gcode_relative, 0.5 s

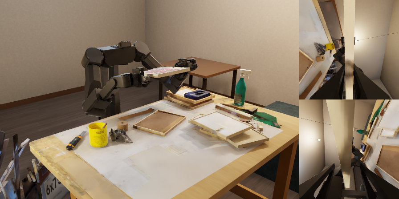R 462 -109 363, 1 100 -1, 19 -1 -98, 65. L 459 102 367, 0 -100 -1, -20 -1 98, 19. Camera 1662 -1186 806, -70 63 -34, 67 74 0

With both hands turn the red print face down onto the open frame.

T1 G91 G1 X-0.5 Y3.9 Z0.4 A0.2 B0.5 C0.3 S0.0
T2 G91 G1 X0.4 Y-0.1 Z-0.1 A0.0 B0.0 C0.0 S0.0
